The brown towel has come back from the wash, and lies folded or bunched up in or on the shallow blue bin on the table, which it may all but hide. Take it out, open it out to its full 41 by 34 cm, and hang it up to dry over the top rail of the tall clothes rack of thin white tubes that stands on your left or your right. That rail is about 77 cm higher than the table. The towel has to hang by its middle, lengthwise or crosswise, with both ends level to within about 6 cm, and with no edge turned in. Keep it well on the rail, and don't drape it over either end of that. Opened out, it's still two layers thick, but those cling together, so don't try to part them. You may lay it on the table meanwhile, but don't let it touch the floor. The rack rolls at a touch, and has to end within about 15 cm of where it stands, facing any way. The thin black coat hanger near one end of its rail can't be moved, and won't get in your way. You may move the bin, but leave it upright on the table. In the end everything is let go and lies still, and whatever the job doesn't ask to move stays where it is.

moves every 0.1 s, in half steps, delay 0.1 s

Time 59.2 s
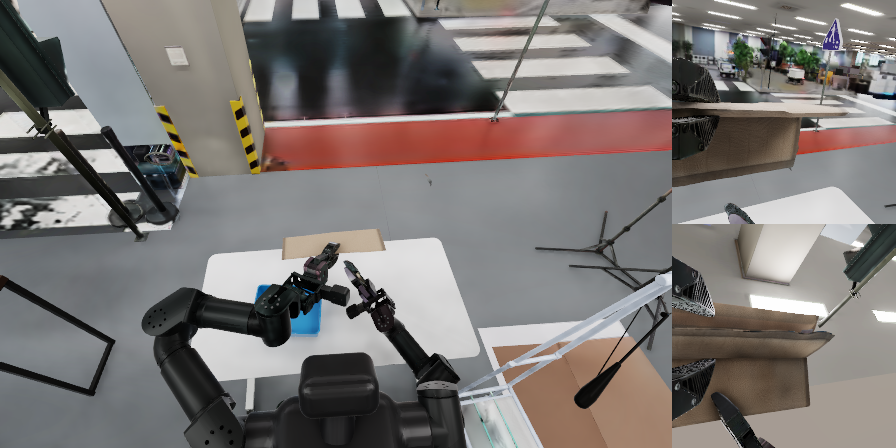C552 R511743397441429538505450413044e578758298 L505705392545527585501595469007e402687320

hold
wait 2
R483480518498500499506
R468460536498500499506
R461444529502500501508
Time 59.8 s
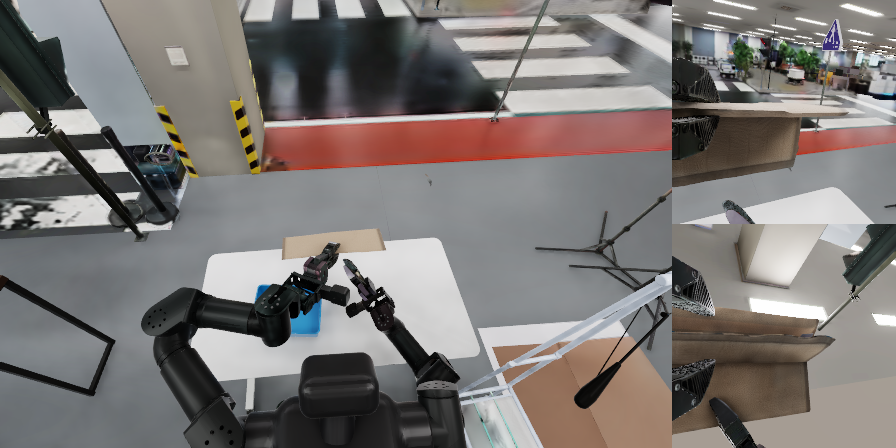C552 R508739401440430539504449414047e578758299 L505705392545527585501595469007e402687320

R459444518502500501505
R461448505
R462444499
R463446494
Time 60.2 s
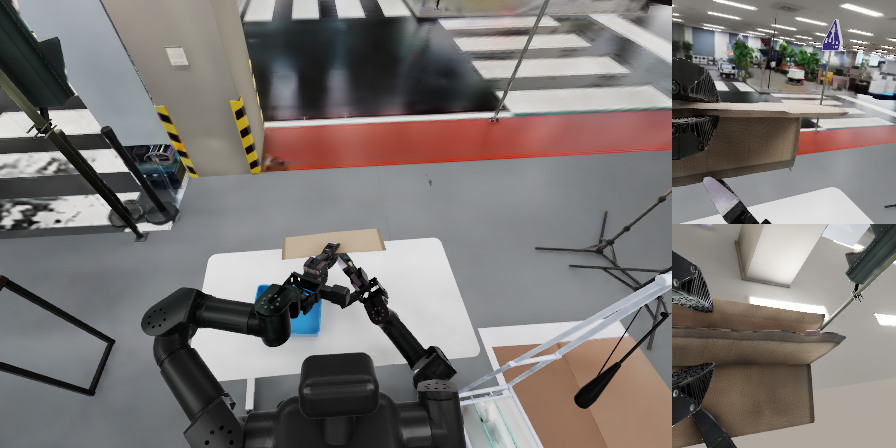C552 R501729404441430539503449414051e576756303 L505705392545527585501595469007e402687320

R464448493e507492512
R476468489502498501484e510494507
R488488485501498498484
R497500486500500500471
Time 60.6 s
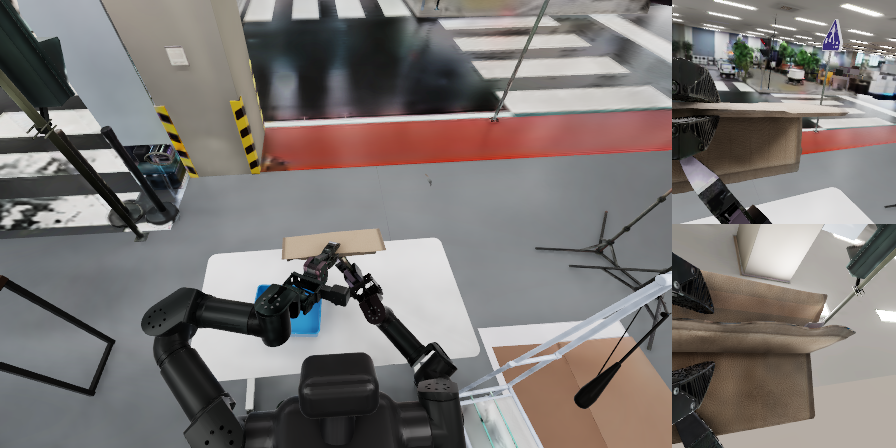C552 R496722402441429538504450414041e577756303 L505705392545527585501595469007e402687320

R497502486500500500478
R497504491500500500467
R499504494500500500475
R499502497500500500486
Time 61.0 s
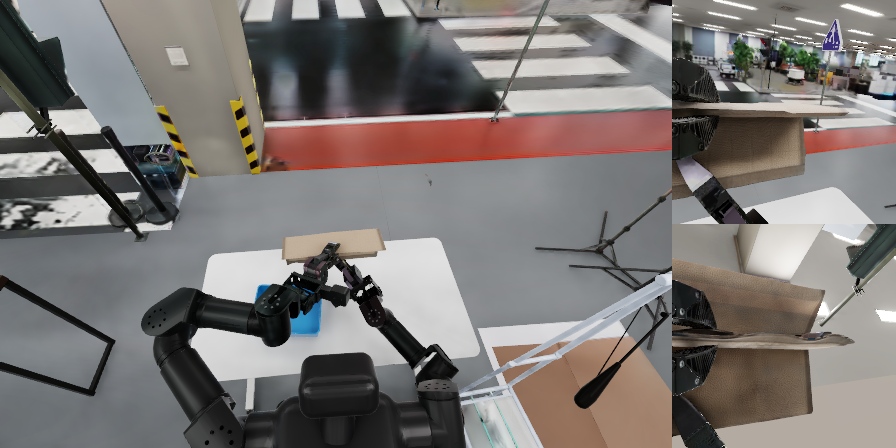C552 R496722400441429538504450414009e578756302 L505705392545527585501595469007e402687320

R498502499498500499492
R498502499498500499492
R498502499500498500492
hold
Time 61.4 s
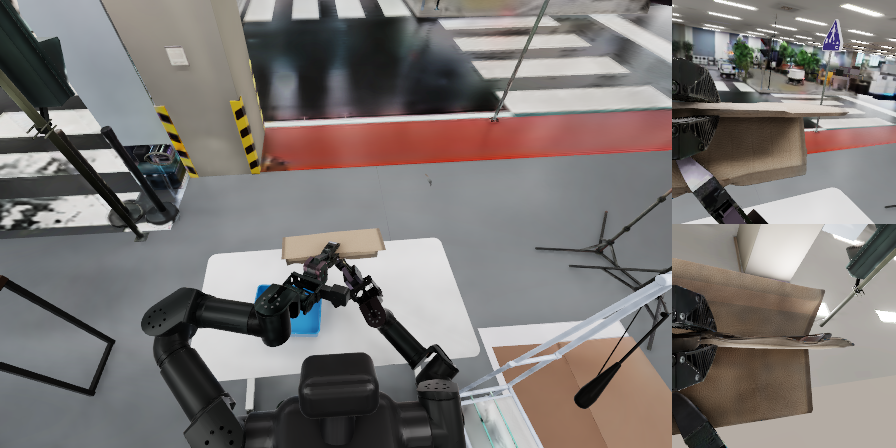C552 R496722400441429539504450414009e578756302 L505705392545527585501595469007e402687320

hold
hold
hold
R502506497498500499492 L504504498497502501494
R507512493496500499492 L508508496493502500494
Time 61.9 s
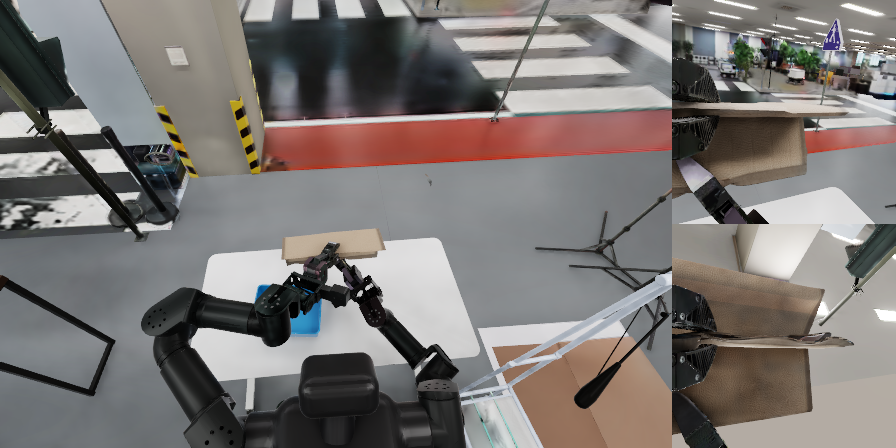C552 R496722400441429539504449414009e579757301 L505705393545528585501595469007e402687320

R517526482488500499492 L517518490484500499494
R523536472484500499492 L524526485475500498494
R532546464479500498492 L532536481468500498494
R534552460478500497492 L533540479463500497494
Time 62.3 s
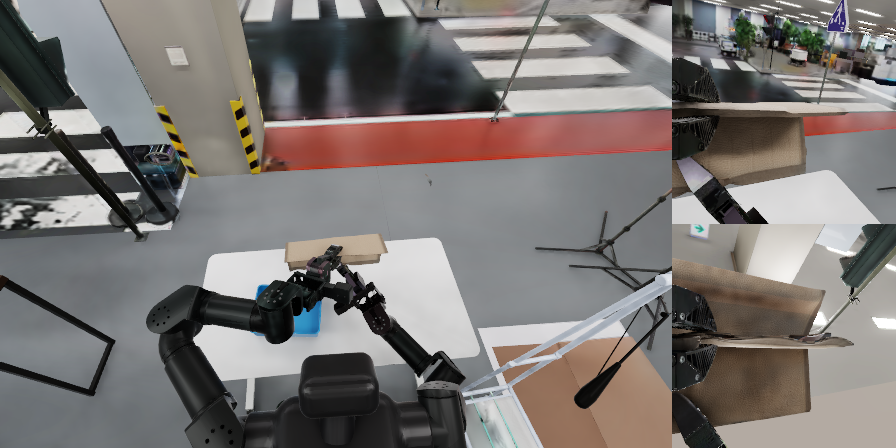C552 R500729396440434546504440420009e585758294 L509710390545541580502589454007e406687323

R536554457476500496492 L535542480462500496494e534494521
R535552459475500498492 L534542482462500496494e534490518
R537550460477500499492 L536542483462500496494
R537550460477500499492 L534542485462500496494
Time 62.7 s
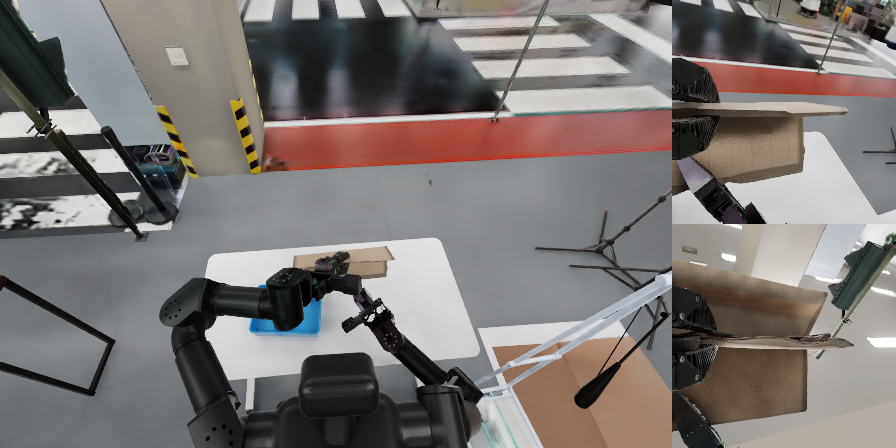C552 R506739388439444556503427431009e595757283 L515719386546559566504573432007e413687327

R535552459476500496492 L533546483462500496494
R535552459476500496492 L532548485462500496494
R536552461477500499492 L533550486462500496494e529486510
R536552461477500499492 L532550488462498496494e529482510
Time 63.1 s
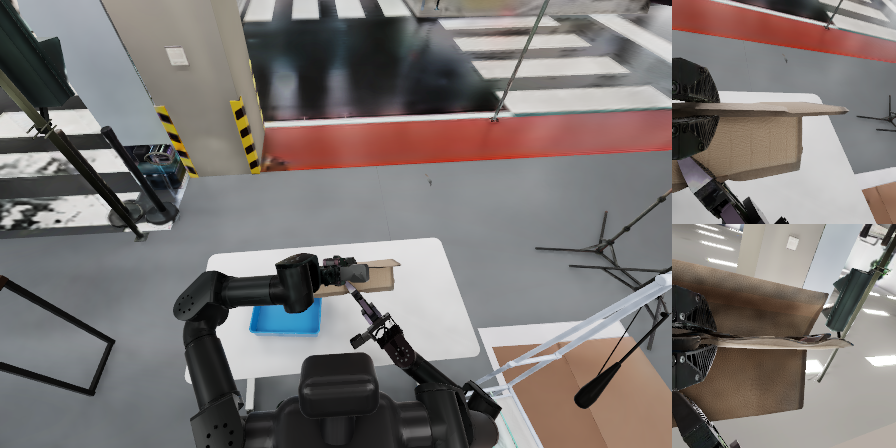C552 R513750380438456565502416445009e604753273 L521729383548574548506551414007e420688330

R535550463476500496492 L529550488462498499494
R536550461476500496492 L531552490461500498494
R536550461475500498492 L531554490462500496494
R535552463475500498492 L529558488462498496494
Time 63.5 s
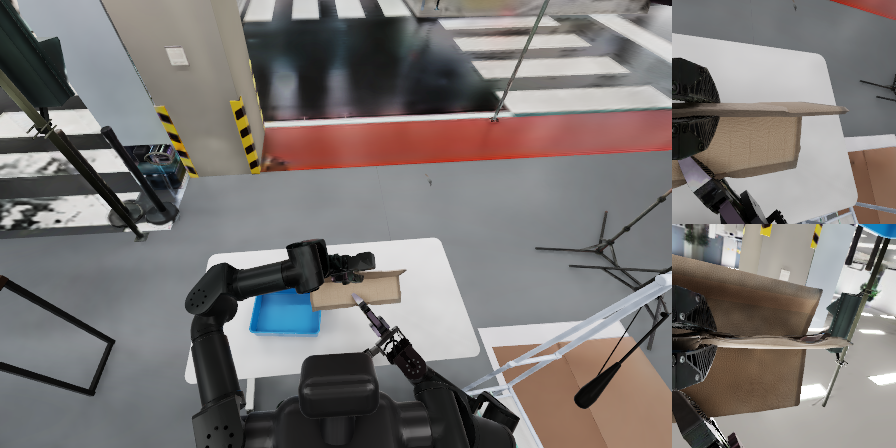C552 R520759372438468571501408460009e611747265 L528739381549583526507527404007e427687333

R535552463476498496492 L529560488461498498494
R535552463476498496492 L530562491461498498494
R535550466476500496492 L530562491462498496494
R533550465473500497492 L528564490461498498494
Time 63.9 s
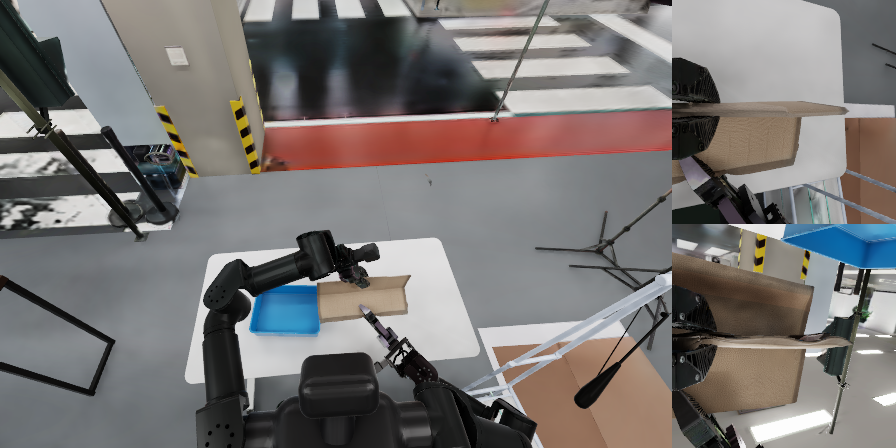C552 R526769366437482575500403476009e618740261 L534750379551586504508500400007e436691335

R531546468478500497492 L526558491465498498494
R529540471481500497492 L523552491469498499494
R521528480487500498492 L516538494479500498494
R513520487492500497492 L508526498487500498494
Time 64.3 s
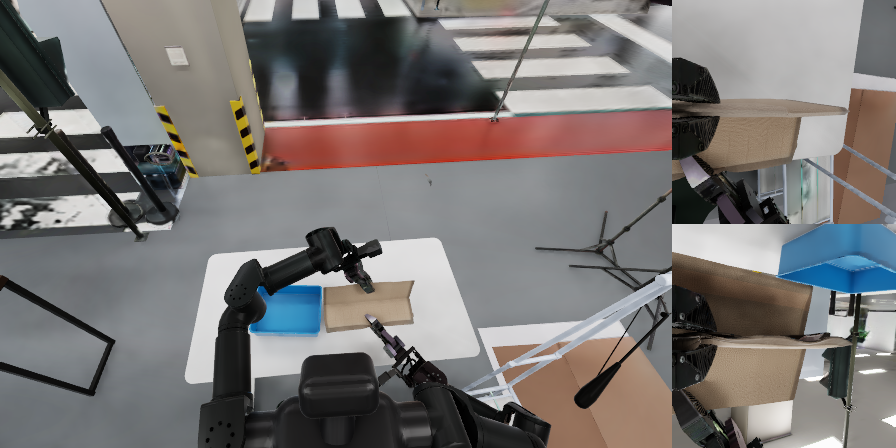C552 R531776361437492577499401489009e622734259 L538759377552584487508480402007e444694336

R506510494 L502512501493498500517
R504504498 L498504503497498501517
L498498503500500500537
L499498502500500500528
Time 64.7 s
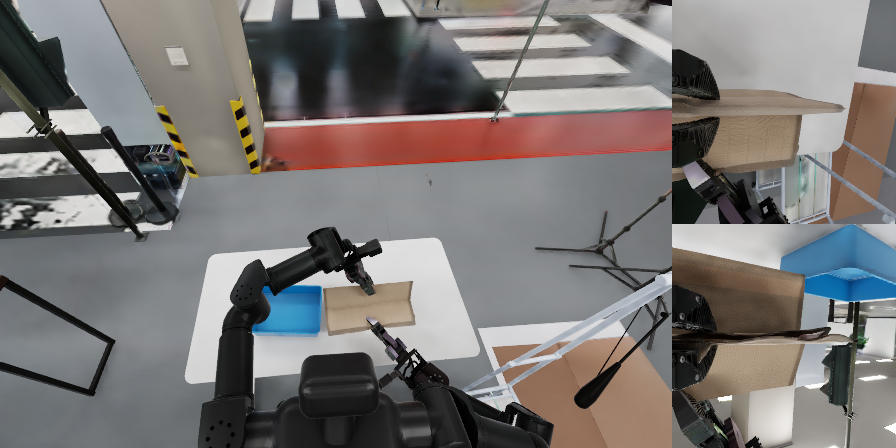C552 R532778359437495577498400492009e623733259 L539761377553583484508476403026e446695336

L498500503500500500540
L498500503499500502530
L482476509499500502534
L467452514500500500522
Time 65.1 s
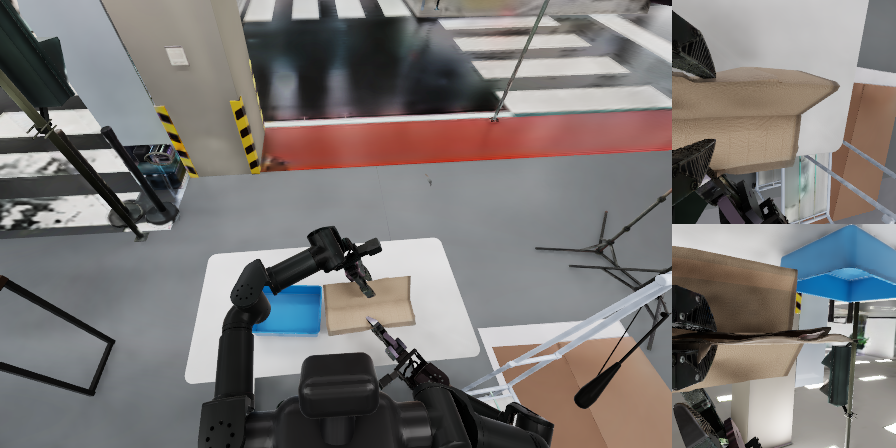C552 R532778359436495577498400491009e623732259 L538759378553583483508476403068e445693336

L461446519500498500513
L454454515504500501509
L444460515511500502506
L438460516512500503500
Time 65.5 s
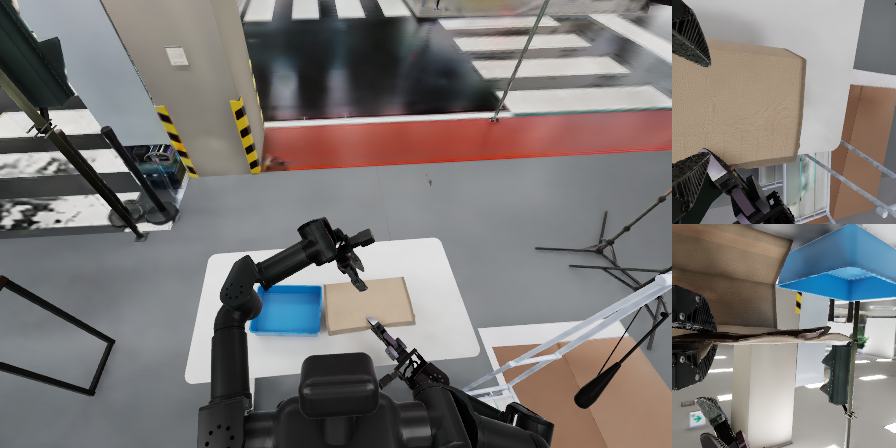C552 R532778359437494577498400491009e623732259 L528750382553584487508480402084e439688335

L438464514513502502500
L435468511513502502500
L432470512515502503500
L461482505509502501500
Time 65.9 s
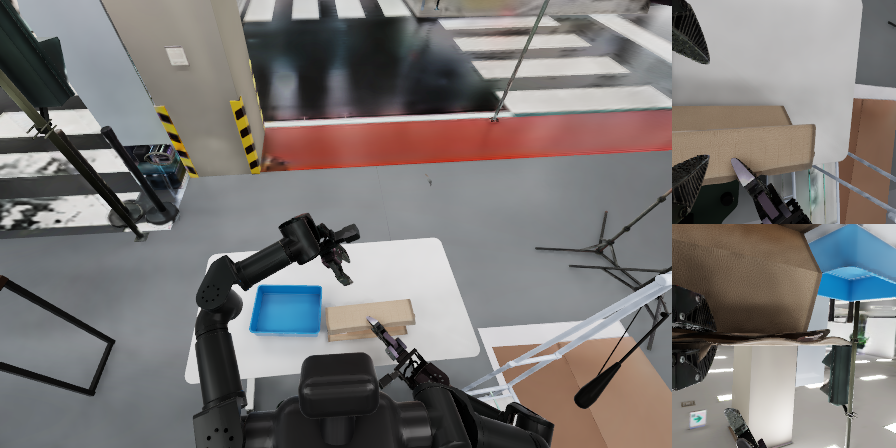C552 R532778359437494577498400491009e623732259 L515742385551586495507490401086e427684332

L459482506509502501500
L447478508513502502500
L431470514515500503500
L458482505509500501500
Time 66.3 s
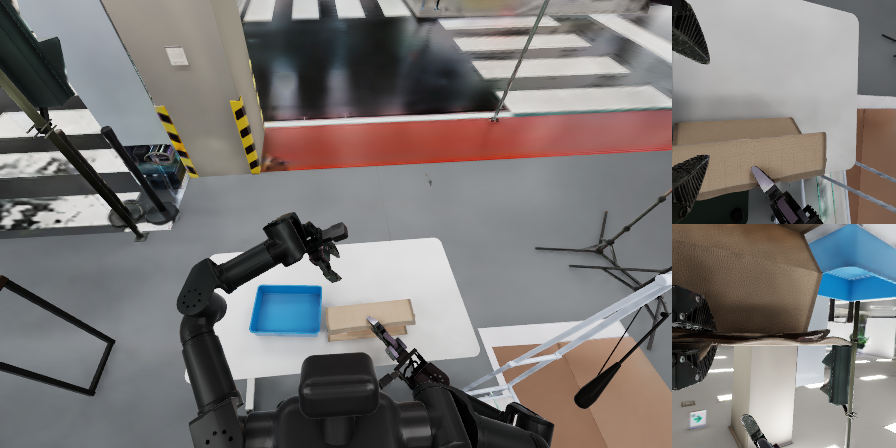C552 R532778359437494577498400491009e623732259 L505738388551586503507499400086e418681329

R500498500 L458482505509502501506
R499494502 L446478509513502502506
R499492502 L431470514515500503505
R501494503 L459484504508502503500
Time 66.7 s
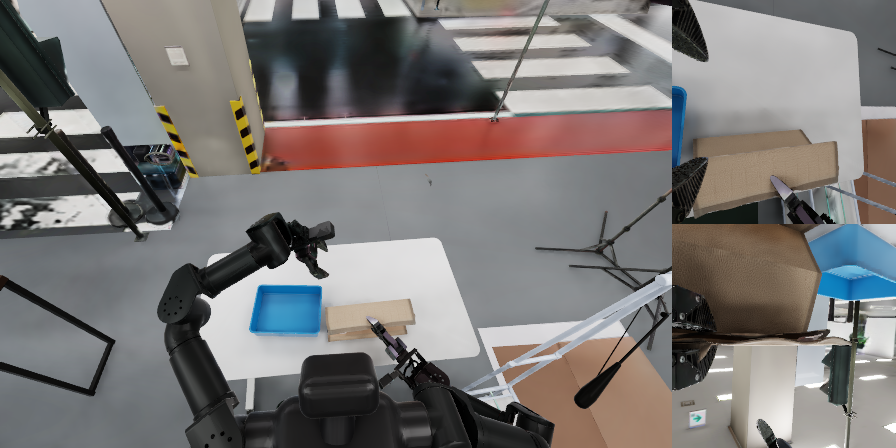C552 R532777360436494577498400491009e623732259 L495733390550586510506508401091e409680324

R502490504499502502492 L459484504509502501500
R500482507499504502492 L445480504512502501500
R500476507 L428474510513500502500
R499484504 L457486503509500501500
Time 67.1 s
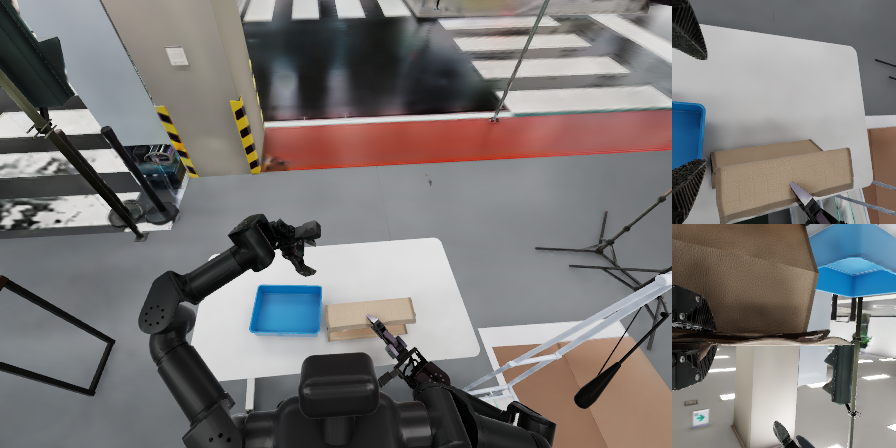C552 R532774361438494578499400491009e624731259 L484728392549585517505517402092e402679318

R500478507500504500492 L458486501509500501500e470510477
R501468510500506500492 L446480502512502501500
R498458511500506500492 L432476505514500500500
R500474507 L458488501507500500500
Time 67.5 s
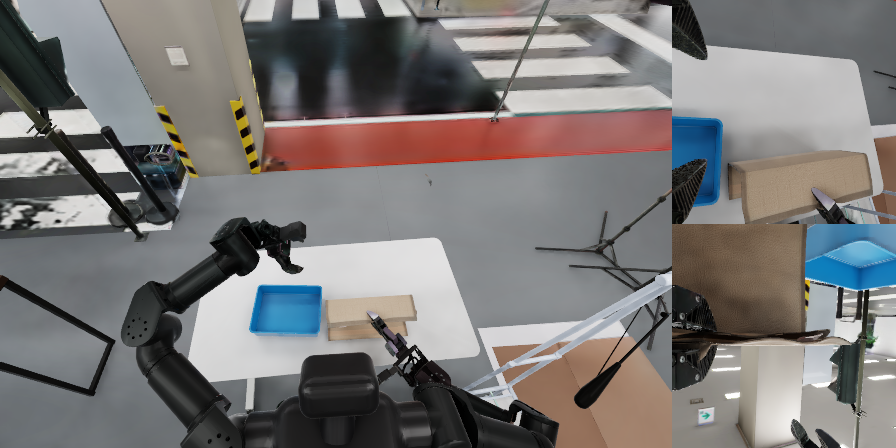C552 R532769363440495580498400491009e625729259 L474724393549584525504526403092e394680312

R499466509501504503492 L458488498507500500500
R500456514499506502492 L444484501512500501500
R498442518502508501492 L426478503514498500500
R498462511 L458488498509500501500
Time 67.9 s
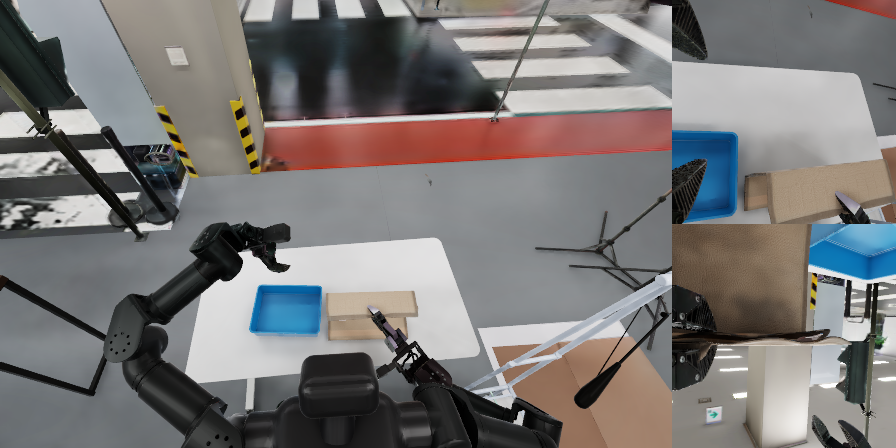C552 R532761365444494583498400492009e626728259 L463720394549581532504534406092e388681305

R498458511501506503492 L457488500509500501500
R500446517499508502492 L445484499512502501500
R497426522502508501492 L427478501513498499500
R498452513 L455488499507500500500
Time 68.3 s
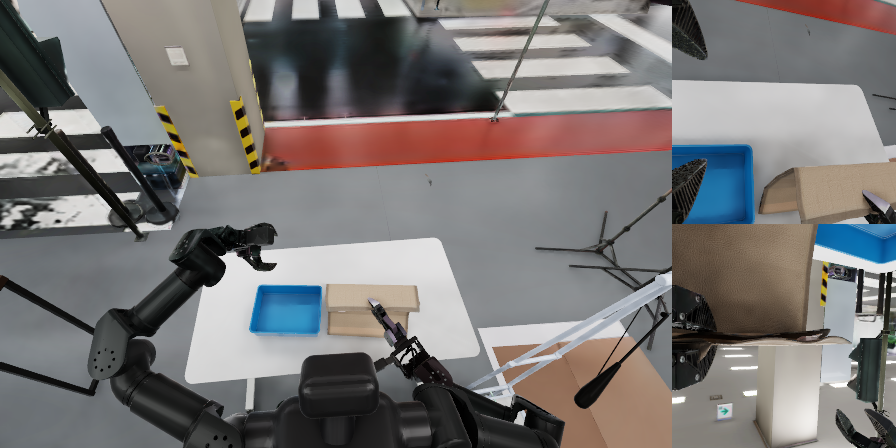C552 R532751369448495586498400492009e626727260 L452716395548579538504542409092e383683297

R497450515503506502492e493512496 L457488500509500501500
R500444522502510501492e487522494 L444482501512500501500
R499424523503512502492 L427478501514498500500
R499446516503506502492 L454486500509498501500
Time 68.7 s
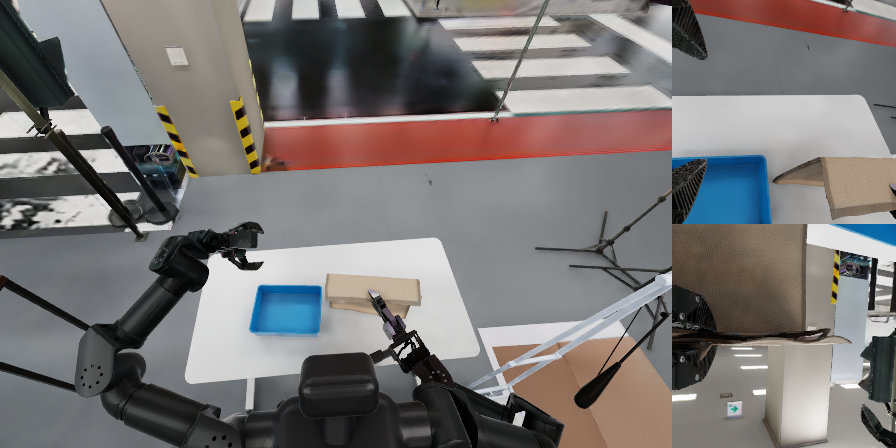C552 R532741372454494588497400492009e625730260 L442712395548575545503550413092e379684291

R497446515506508502492 L481496499
R499440523504512501492 Le501510503
R495426525505512503492 Le501510503
R497424527508512503492 L504506498
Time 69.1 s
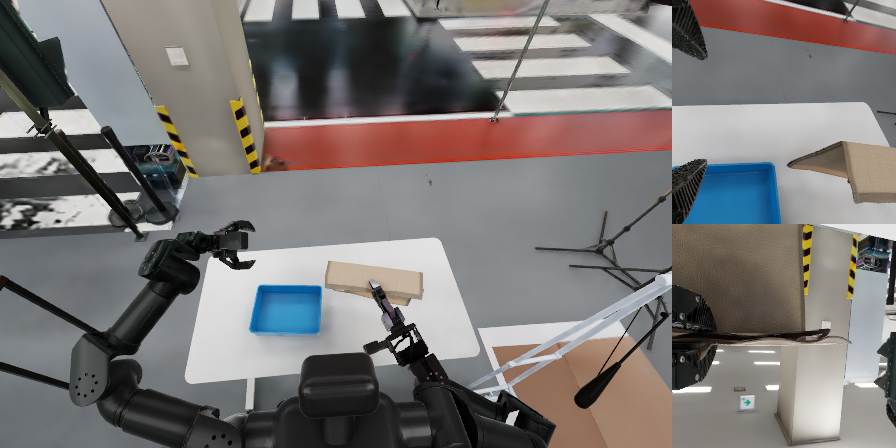C552 R532730376460492591495401490009e621736262 L439711395547575547504551414092e378685288

R497424527509512501492 L504506498
R495426528507512500492
R495426528509514501492e445558538
R495426528511514502492e442556540
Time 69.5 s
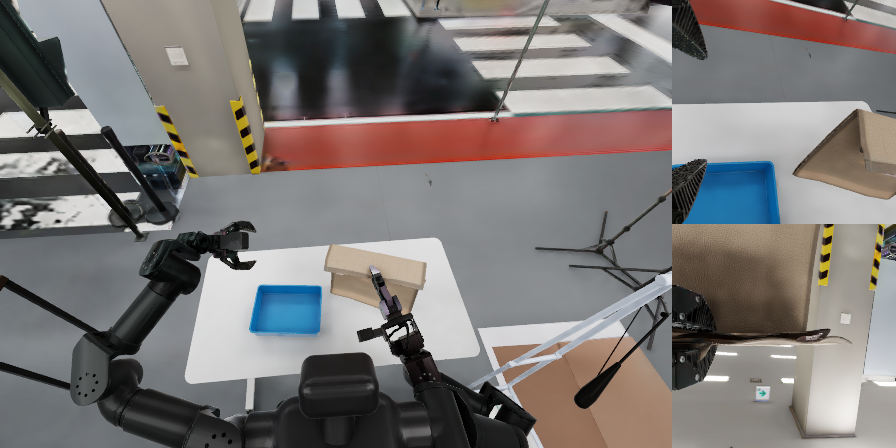C552 R533716382469488594493401485009e614745268 L439712395547575546504550414092e378686288

R494446523506510502492
R495452518507508500492
R496458517507508500492
R496466517504506501492
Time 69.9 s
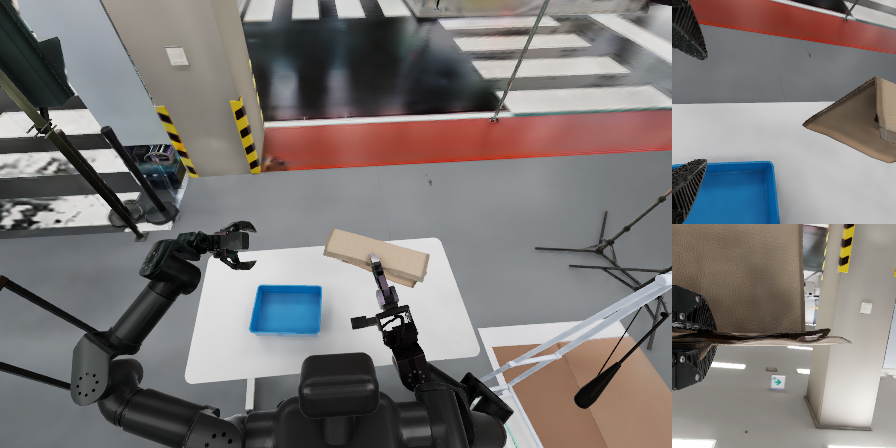C552 R532707386476484596491402481009e606751274 L439712395547575546504550414092e378686288

R495476511503504499492
R497478508503504499492
R496482507
R496482507503502499492
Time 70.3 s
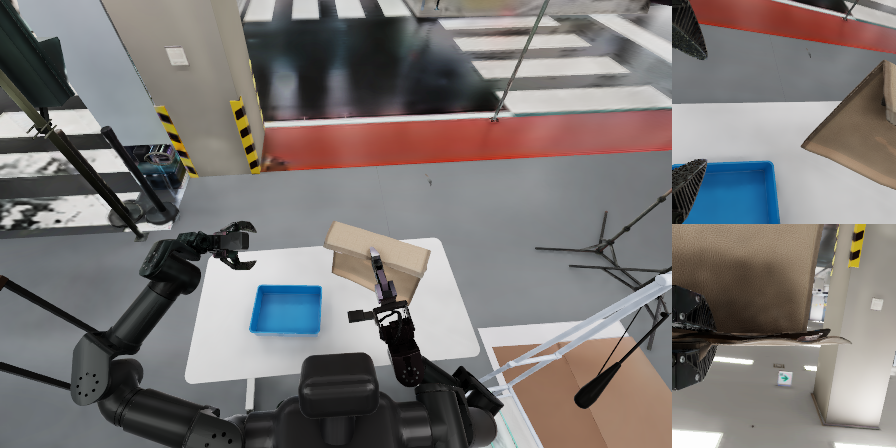C552 R532702388479483596490402480009e601754279 L439712395547575546504550414092e378686288

R497484508503504499492
R496488507
R497488505502502501492
R497486505
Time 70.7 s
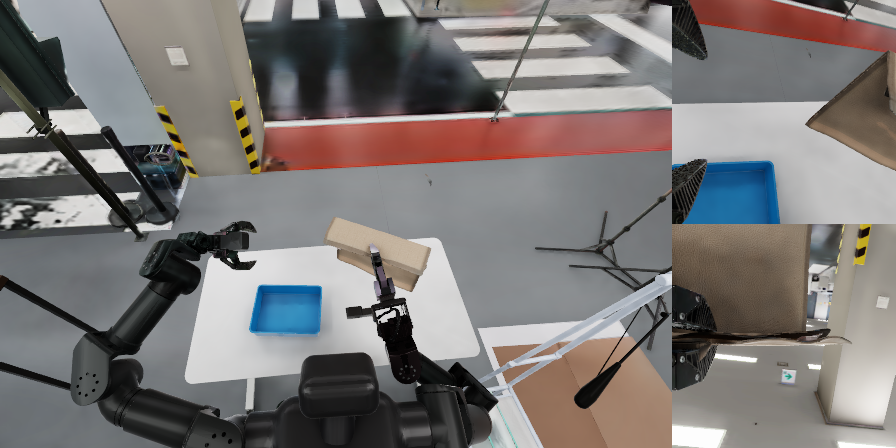C552 R532700390482481596489403479009e599755282 L439712395547575546504550414092e378686288

R496492502
R497496501
hold
hold
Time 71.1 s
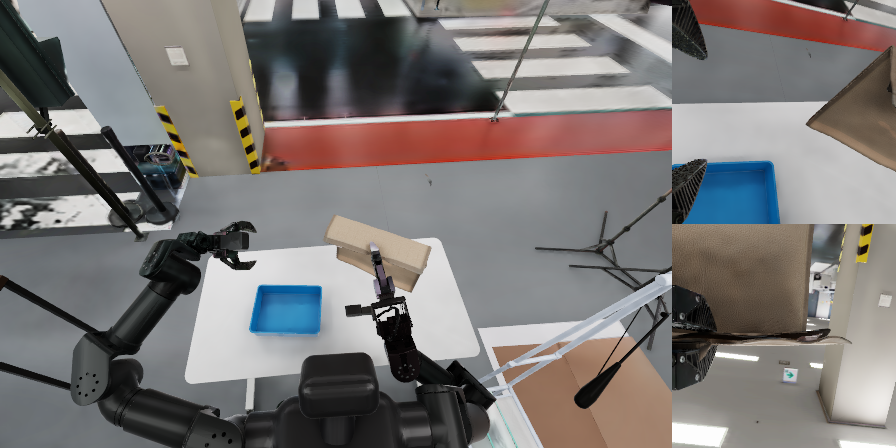C552 R532699390482481596489403479009e598755283 L439712395547575546504550414092e378686288

hold
hold
hold
hold
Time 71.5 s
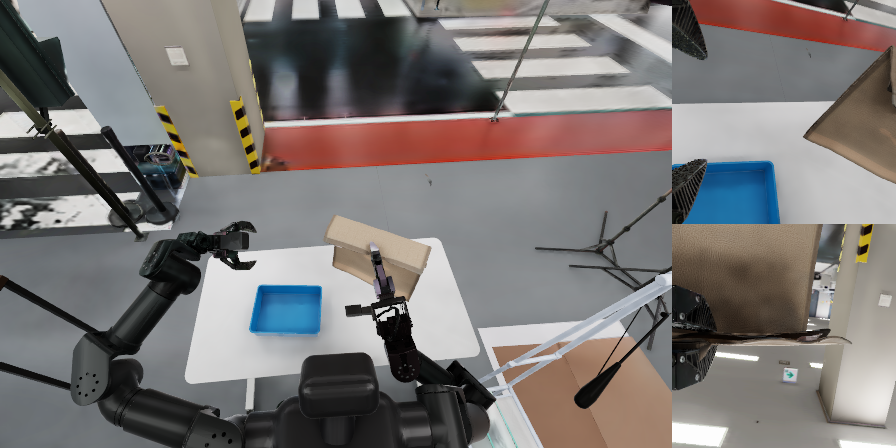C552 R532699390482481596489403479009e598755283 L439712395547575546504550414092e378686288

hold
hold
hold
hold
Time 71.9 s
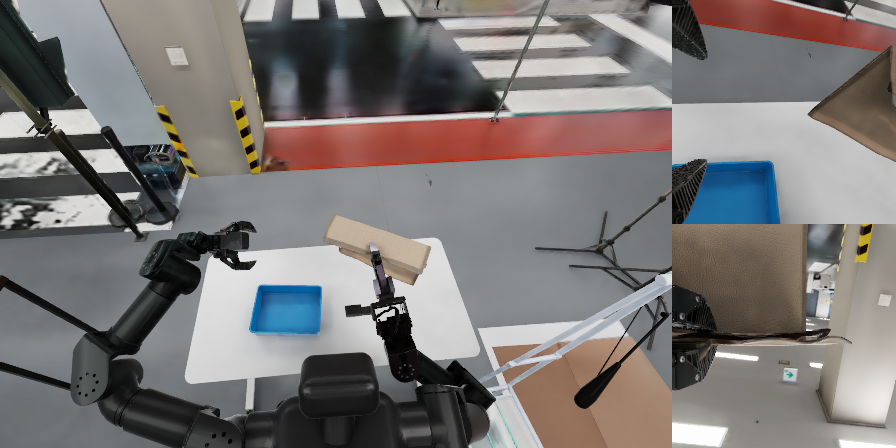C552 R532699390482481596490403479009e598755283 L439712395547575546504550414092e378686288

hold
hold
hold
hold
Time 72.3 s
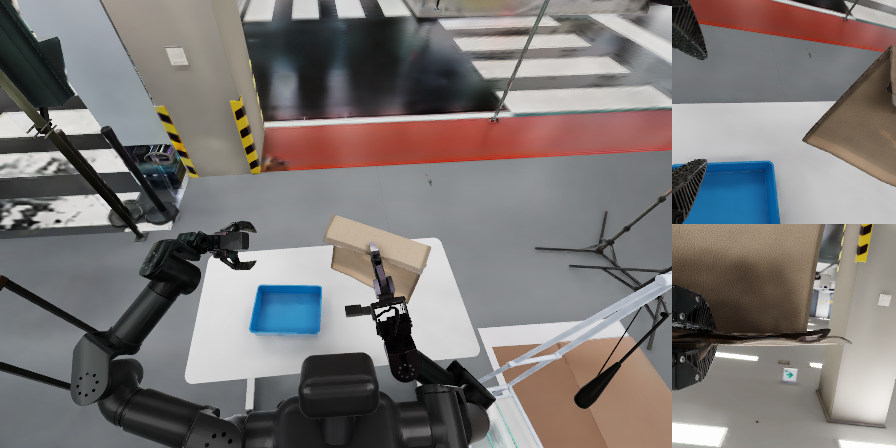C552 R532699390482481596490403479009e598755283 L439712395547575546504550414092e378686288

hold
hold
hold
hold
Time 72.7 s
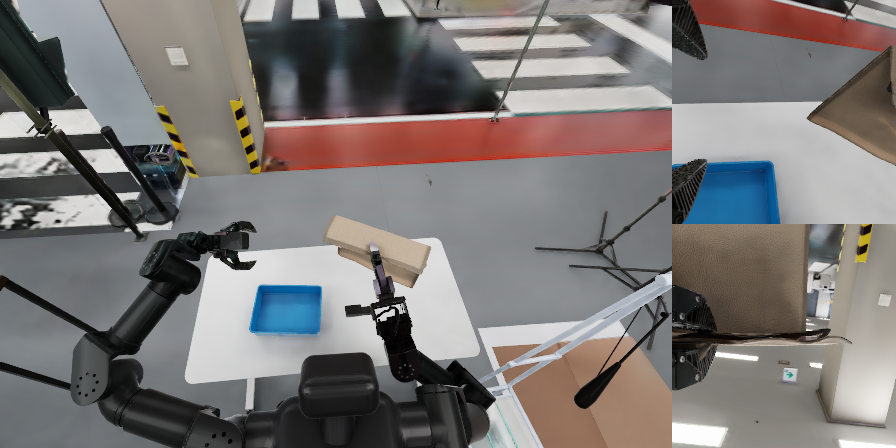C552 R532699390482481596490403479009e598755283 L439712395547575546504550414092e378686288

hold
hold
hold
hold
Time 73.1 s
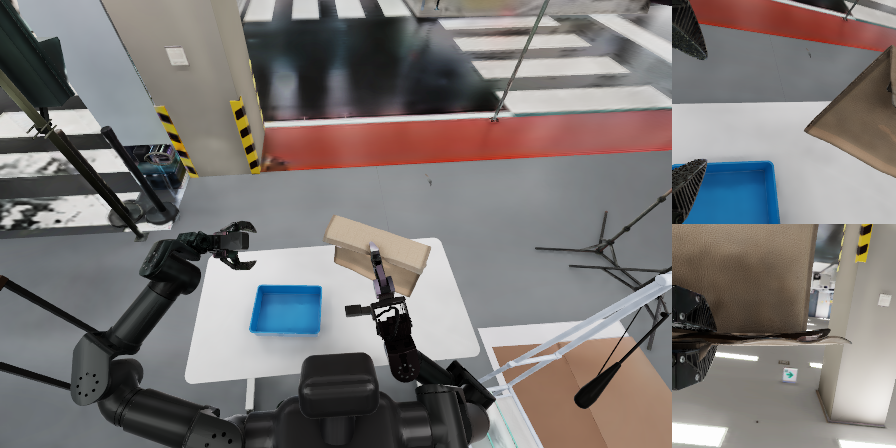C552 R532699390482481596490403479009e598755283 L439712395547575546504550414092e378686288

hold
hold
hold
hold
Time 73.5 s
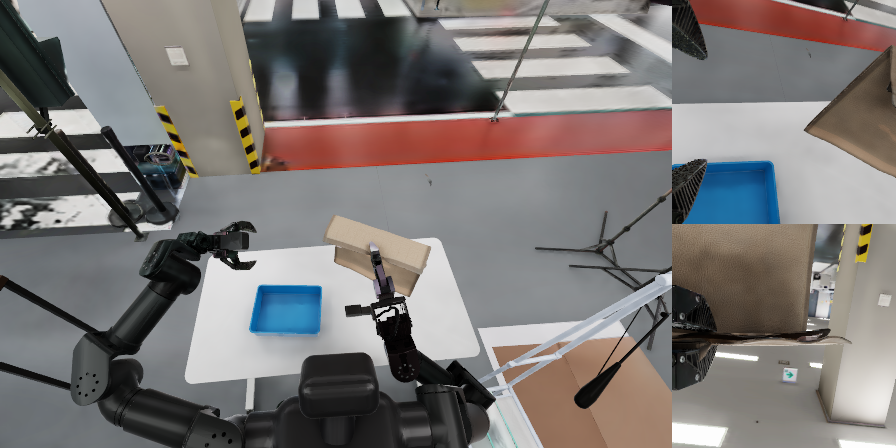C552 R532699390482481596490403479009e598755283 L439712395547575546504550414092e378686288

hold
hold
hold
hold
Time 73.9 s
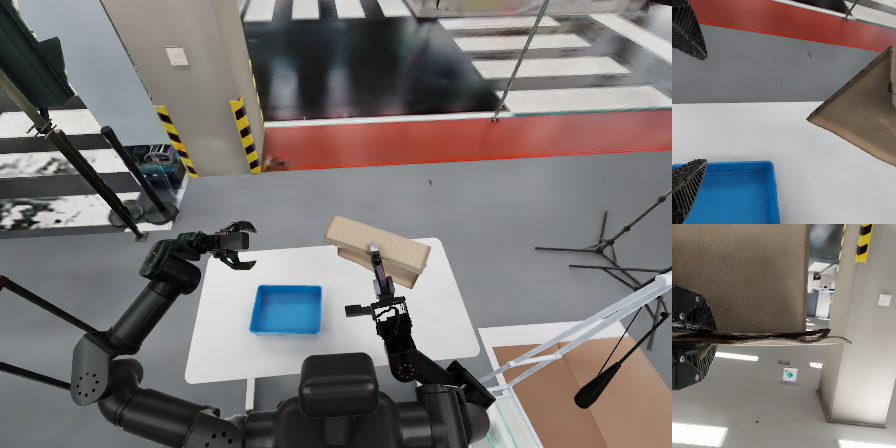C552 R532699390482481596490403479009e598755283 L439712395547575546504550414092e378686288

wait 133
R504494501501502498492
R509490501
R521476502504506498492
R531464504505510496492
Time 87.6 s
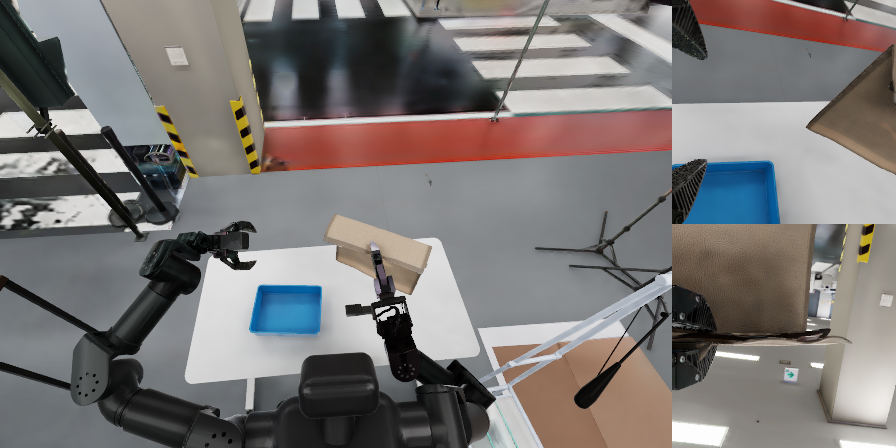C552 R534697390483481597488403479009e599755284 L439712395547575546504550414092e378686288

R544446506508514496492
R554436505509516494492
R566422506512520493492
R573412506513524492492
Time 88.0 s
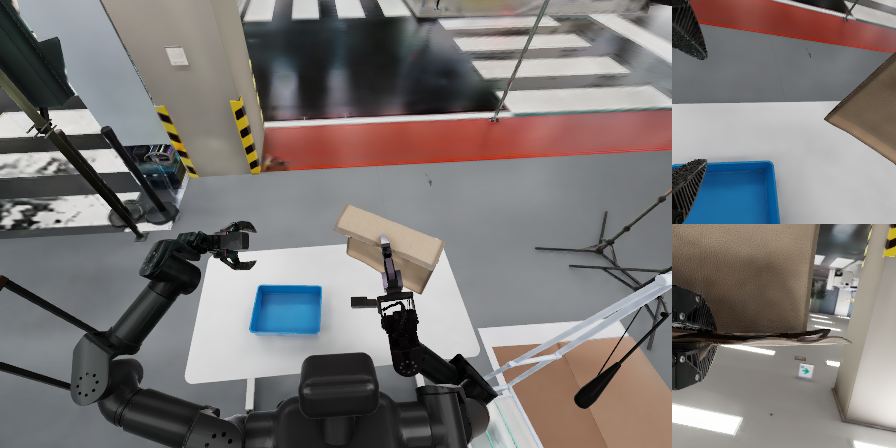C552 R544686392493477597482405476009e600752289 L439712395547575546504550414092e378686288

R579406508513524492492
R581404509514524490492
R582402507514526490492
R582404504513526492492e512470537
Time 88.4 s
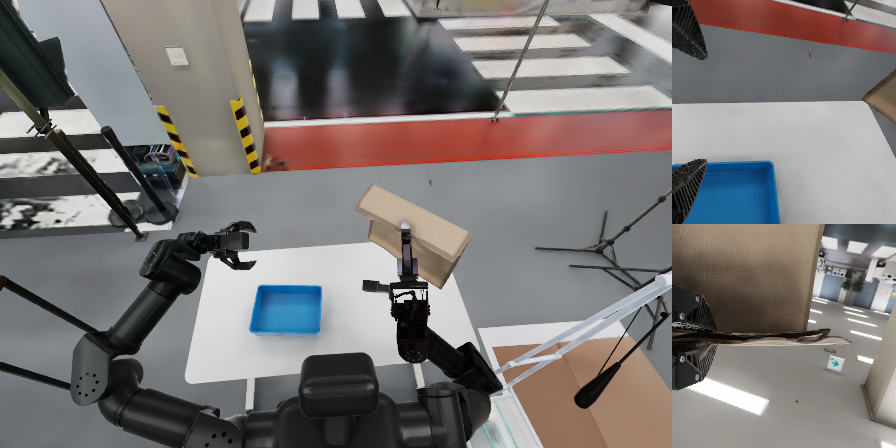C552 R559669393508469595472408472009e603746296 L439712395547575546504550414092e378686288

R580404499513524492492e515468532
R582406493513524492492
R580408484510522492492
R578410478509520494492
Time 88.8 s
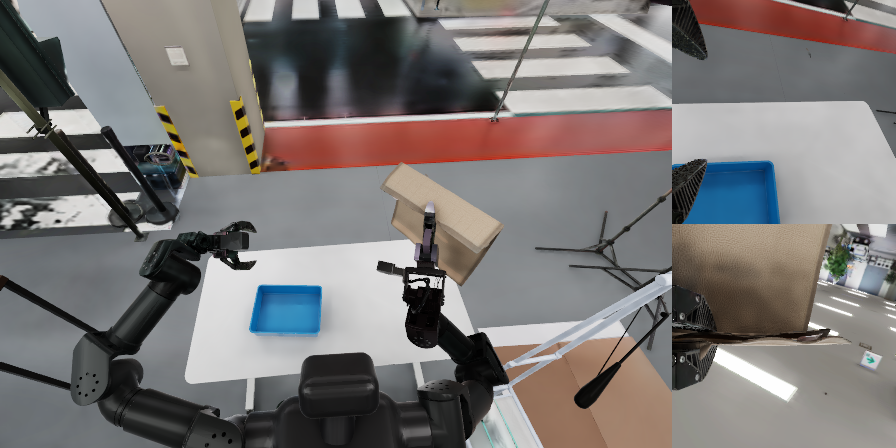C552 R574651393521462590462412472009e607739302 L439712395547575546504550414092e378686288

R575410464508520496492
R573414455506518494492
R570412446506516494492
R570412439505516496492
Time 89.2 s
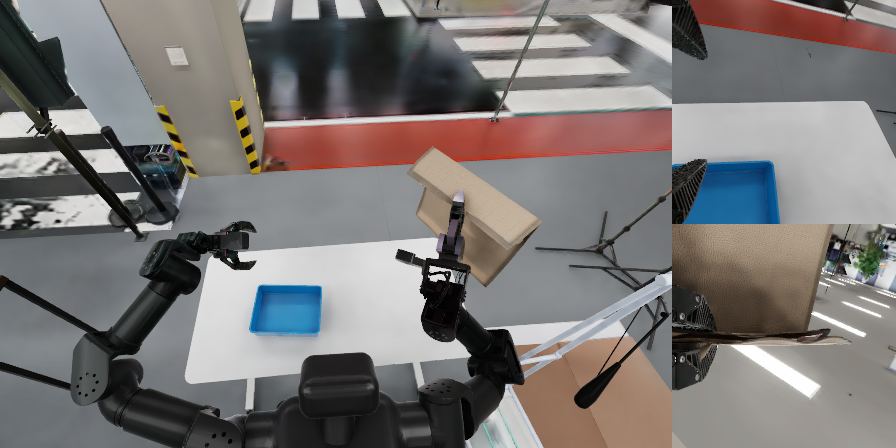C552 R589635385530459586456414474009e614728303 L439712395547575546504550414092e378686288

R569412433505516496492
R569412430505516496492
R569412430505514496492
R569412430505514496492
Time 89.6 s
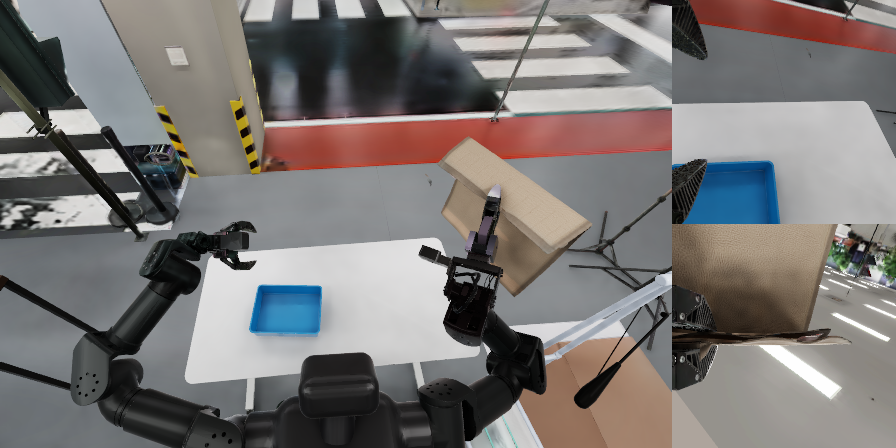C552 R601619374536457583452415477009e622717299 L439712395547575546504550414092e378686288

R571414430505516496492
R571416430504516498492
R571416430504516498492
R570414429505516496492
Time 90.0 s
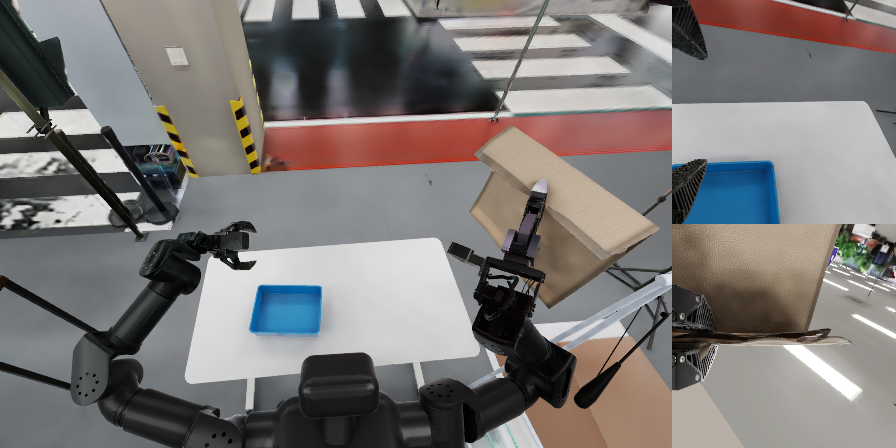C552 R615604361543455578448417481009e628706294 L439712395547575546504550414092e378686288

R568418428502516497492
R566420426502516497492
R562420421504514498492
R556424420504512498492
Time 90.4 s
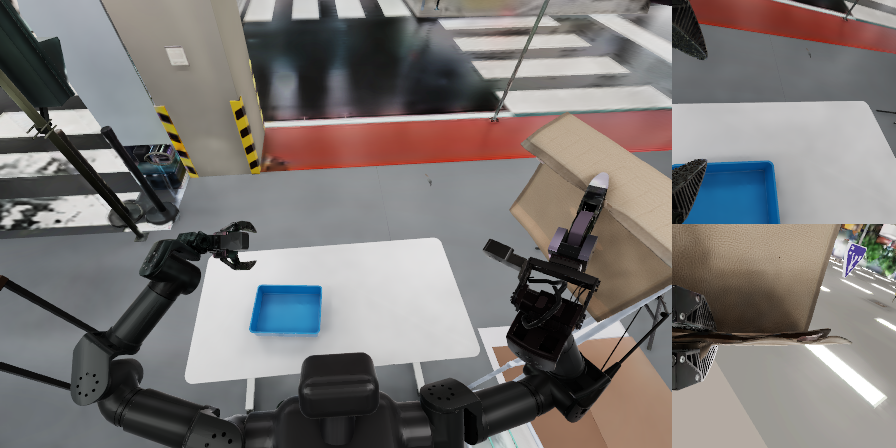C552 R627589348549454574444418486009e632696287 L439712395547575546504550414092e378686288

R550428411505510496492
R544432406505508496492
R532444413504506498492
R522454421
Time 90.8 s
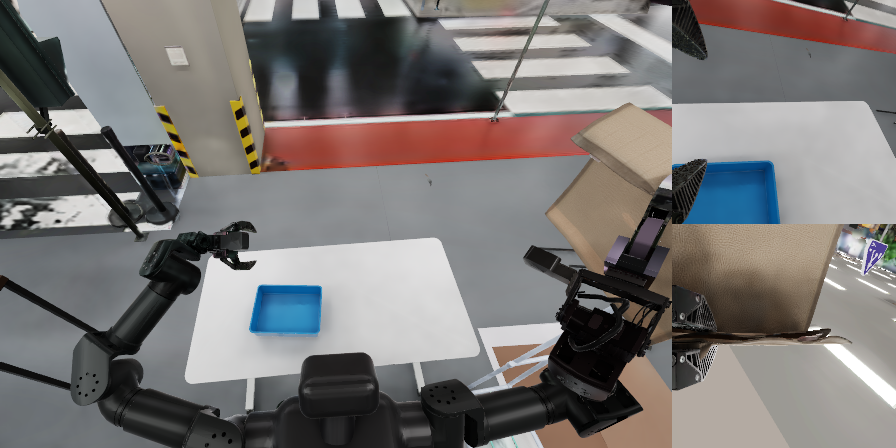C552 R635576332552451570442420487009e633688280 L439712395547575546504550414092e378686288

R519462429501504498492
R512476453
R509478451
R508474445499500497492
